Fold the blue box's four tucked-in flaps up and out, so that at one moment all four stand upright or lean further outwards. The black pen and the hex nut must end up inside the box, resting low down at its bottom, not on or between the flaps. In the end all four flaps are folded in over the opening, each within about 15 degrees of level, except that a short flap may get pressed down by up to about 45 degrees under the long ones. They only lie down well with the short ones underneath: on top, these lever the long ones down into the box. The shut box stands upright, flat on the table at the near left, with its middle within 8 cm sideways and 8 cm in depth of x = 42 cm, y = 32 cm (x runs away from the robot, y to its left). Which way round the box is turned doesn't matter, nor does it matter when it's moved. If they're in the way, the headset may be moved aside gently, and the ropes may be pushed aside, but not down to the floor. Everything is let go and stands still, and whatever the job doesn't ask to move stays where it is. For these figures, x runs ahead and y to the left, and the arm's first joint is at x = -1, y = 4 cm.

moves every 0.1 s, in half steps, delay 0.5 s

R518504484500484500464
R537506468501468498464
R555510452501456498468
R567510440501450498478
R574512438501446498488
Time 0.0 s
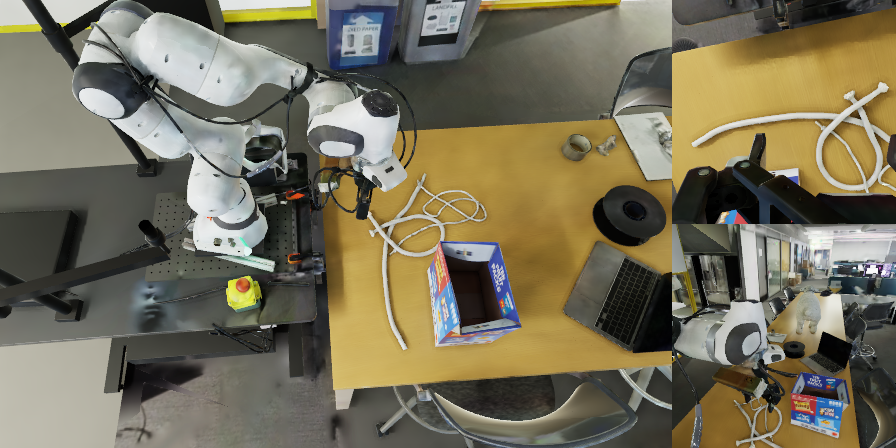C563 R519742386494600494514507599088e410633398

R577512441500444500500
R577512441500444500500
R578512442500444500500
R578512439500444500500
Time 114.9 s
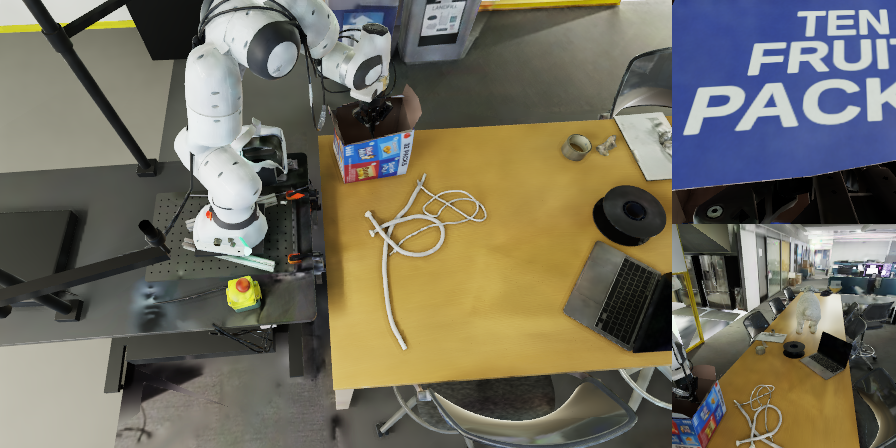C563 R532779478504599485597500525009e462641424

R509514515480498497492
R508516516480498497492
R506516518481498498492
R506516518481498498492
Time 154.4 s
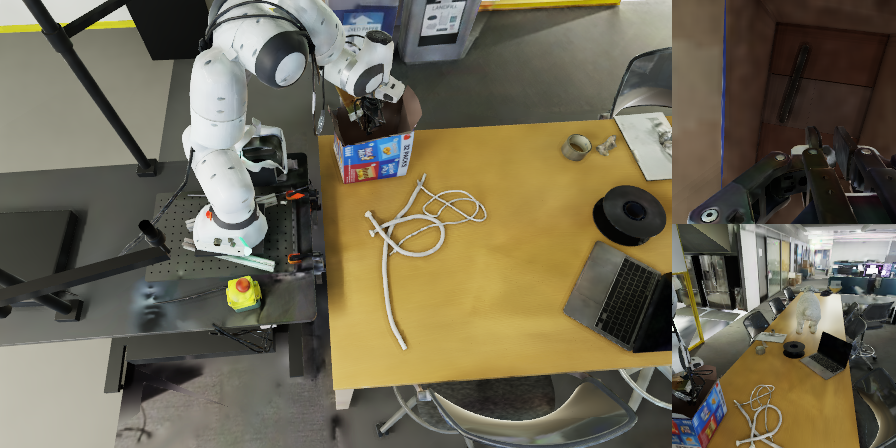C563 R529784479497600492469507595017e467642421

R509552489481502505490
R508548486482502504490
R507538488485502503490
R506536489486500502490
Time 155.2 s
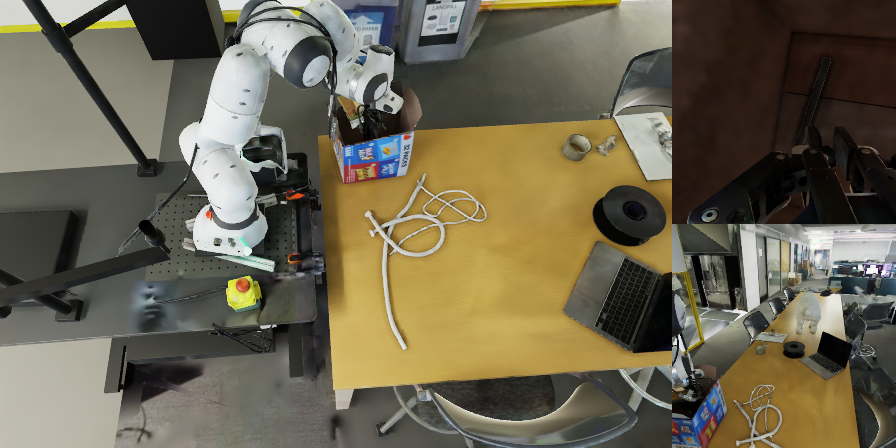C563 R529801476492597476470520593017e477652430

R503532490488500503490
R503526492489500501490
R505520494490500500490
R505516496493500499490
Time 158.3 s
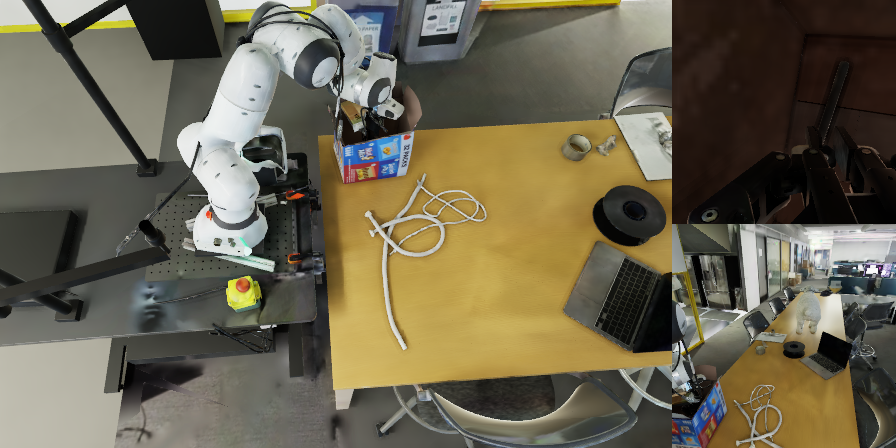C563 R529808474489594467470529591017e481659436

R490520497499500504490
R490522497
R491526498
R491530498501500506490
R493528499
R494530501
R496530502501500506490
R498528503502500507490
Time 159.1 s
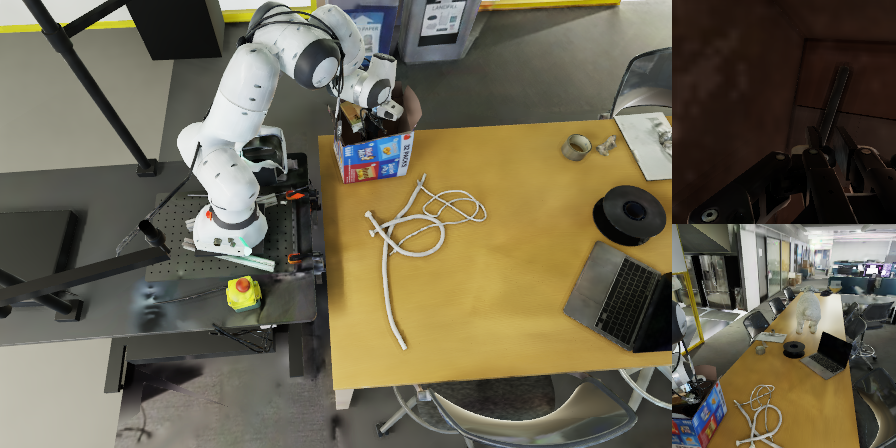C563 R528810473488593467471529591017e481660436

R498530503502498507490
R499532504502498507490
R501530506504498505490
R501532508504498505490
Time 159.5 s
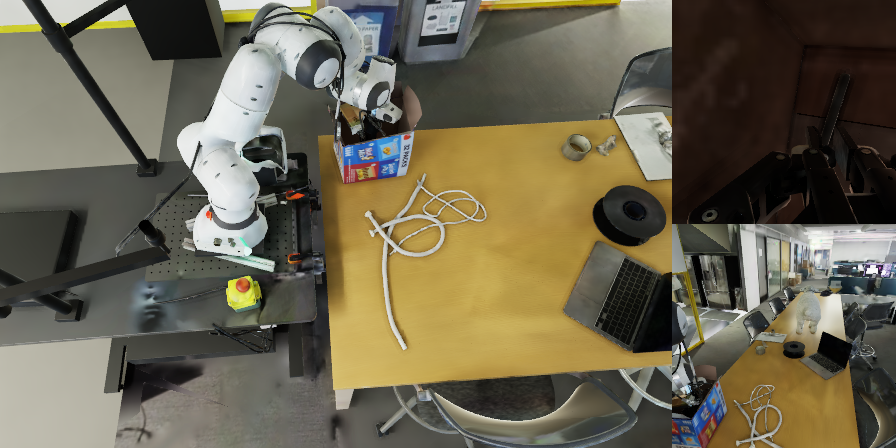C563 R527811472486593466471529591017e482660437

R501532508504498505490
R503530510504498505490
R503532510504498505490
R503534510504498505490
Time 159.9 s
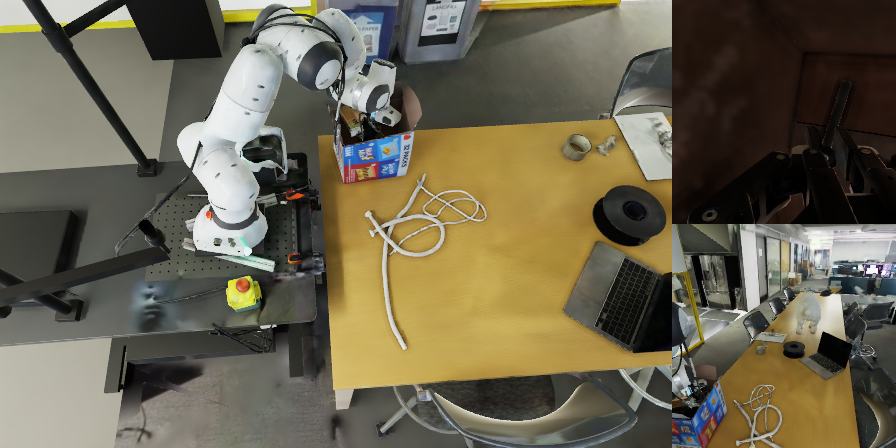C563 R525813471484593466471529591017e482662437

R503532510504496505490
R504528508504496505490
R505524509505496504490
R507520511505498504490
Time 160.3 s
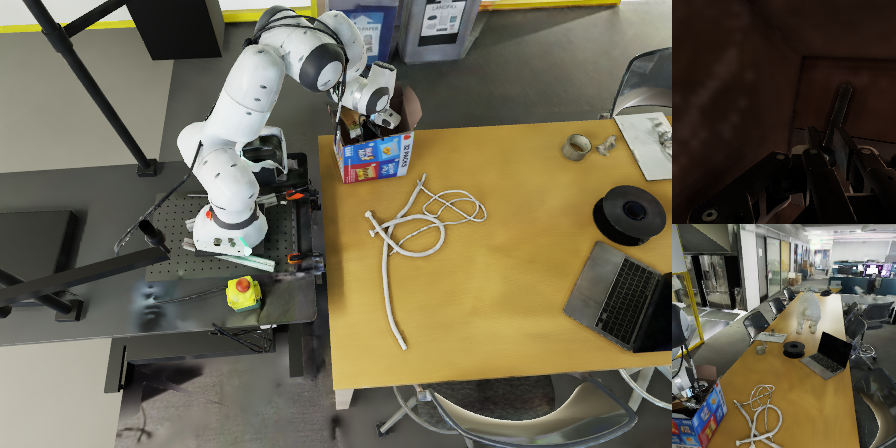C563 R525815471483592466471529591017e483663438

R507518511
R507518511
R505516509
R504514505
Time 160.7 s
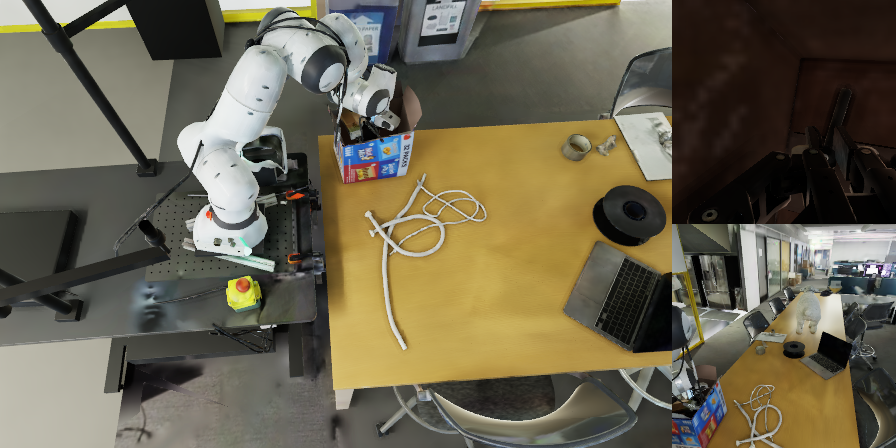C563 R524817471481592465471529591017e484664438

R502508504
R502504504
hold
hold
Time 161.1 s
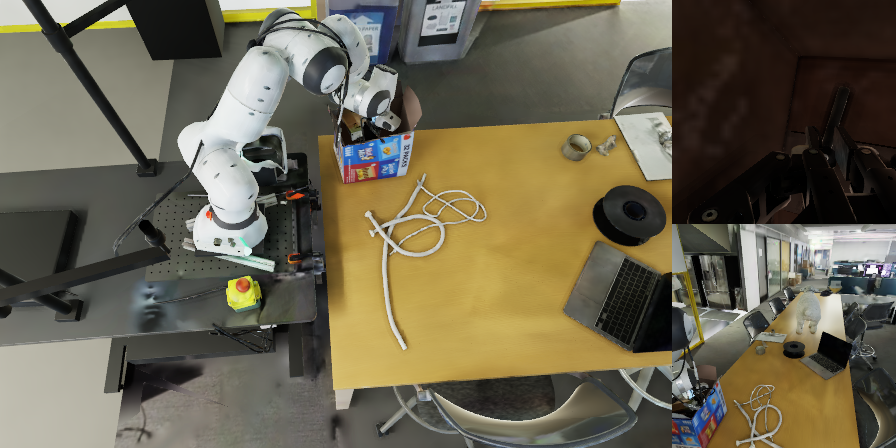C563 R524818471481592466470527591017e485665438

hold
hold
hold
hold
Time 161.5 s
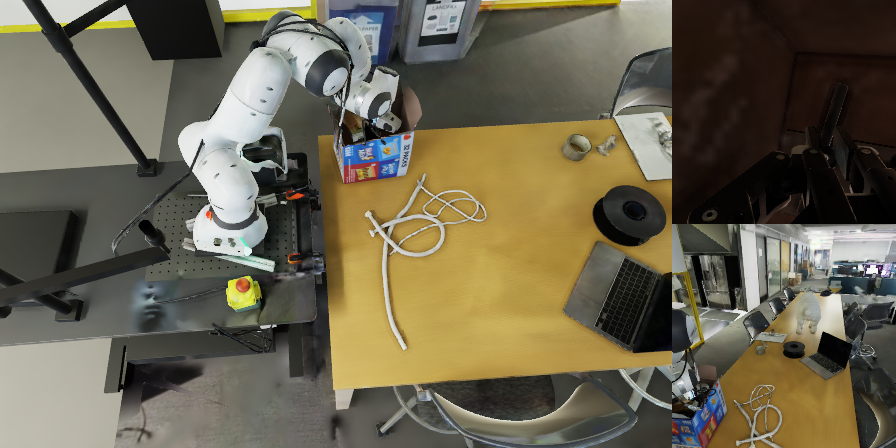C563 R525820472480592467470526592017e486667438

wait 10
R498498499500500500514
R498498499500500500512
R498498499500500500512
hold
hold
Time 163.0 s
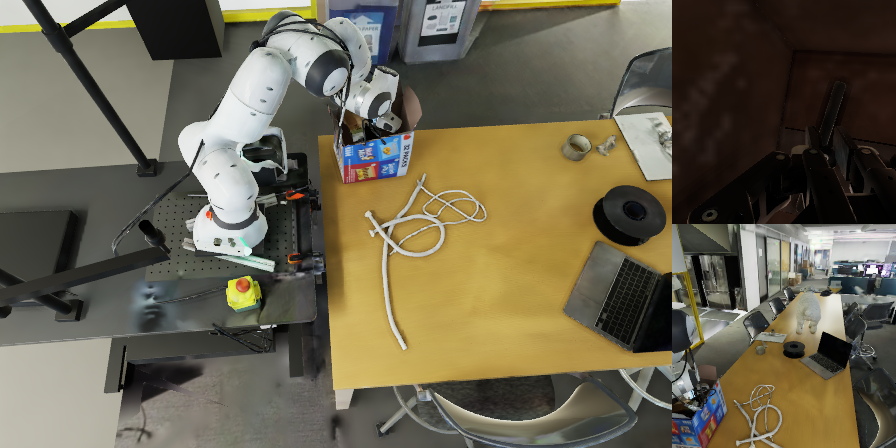C563 R525820472480592467470526592017e486667438

hold
hold
hold
hold
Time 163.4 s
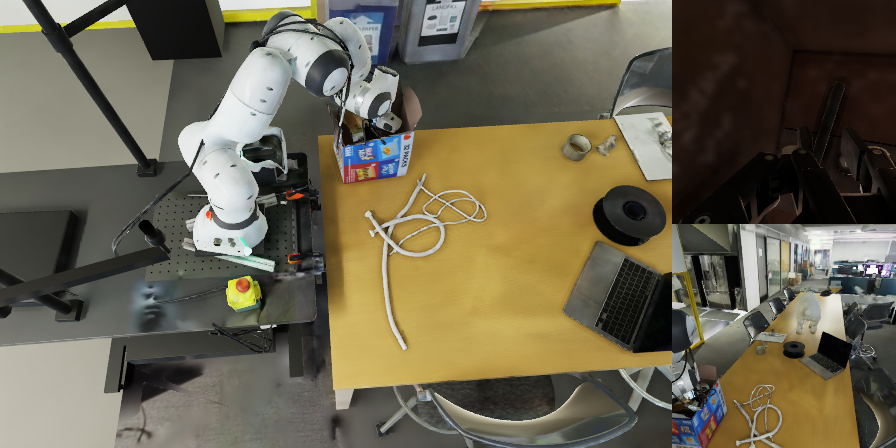C563 R525820472480592467470526592029e486667438

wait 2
R506482502499500494500
R514464505499500492500
R519446508500498487500
R522436507498498486500
R522430507501500483500
R521428506504500482500
R517422511511498483500
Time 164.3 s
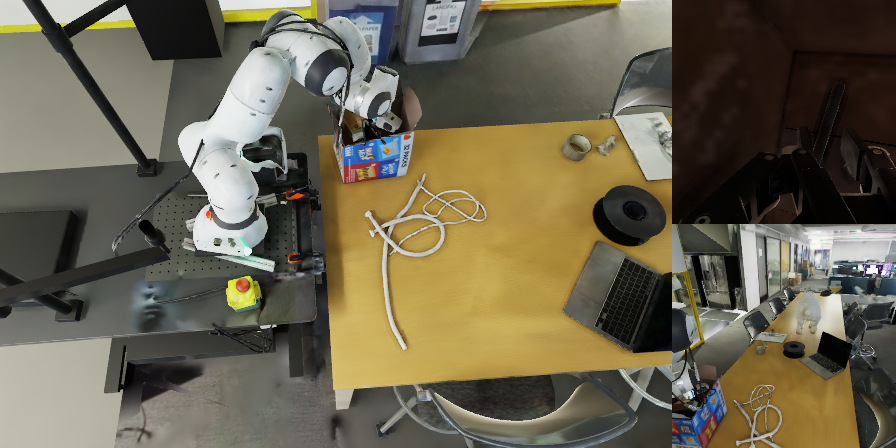C563 R525819472481593468470526592029e486666438

R515416517518498484500
R509404517525498484500
R505392516531498486500
R501378508530496491500
